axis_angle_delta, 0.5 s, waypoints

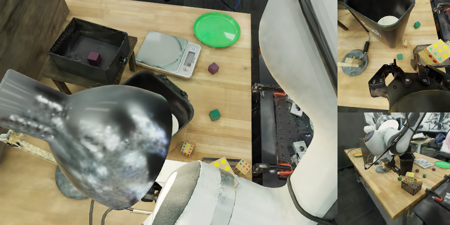R 429 216 94, 5 -55 -83, -100 1 -6, 54. Camera 439 331 691, 4 -44 -90, -99 -13 2

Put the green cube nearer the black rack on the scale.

position: 0.5 -3.1 -6.5; rotation: 0.55 0.69 0.47 8.8; gripper: 5.4
